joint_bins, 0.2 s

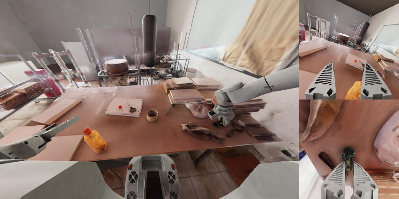R joints 58 -58 -170 -116 3 -43 48, 290 -539 21, 9 -48 -87, 98 18 0, 32. L joints 159 -10 -63 -159 -72 19 -25, 127 413 243, 94 -1 -35, 10 -94 32, 119. Base. Camera -107 25 566, 78 0 -63, 0 -100 0

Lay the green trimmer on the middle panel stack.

127 128 128 127 128 126 127 0 128 128 128 128 128 128 128 255 128 128 128
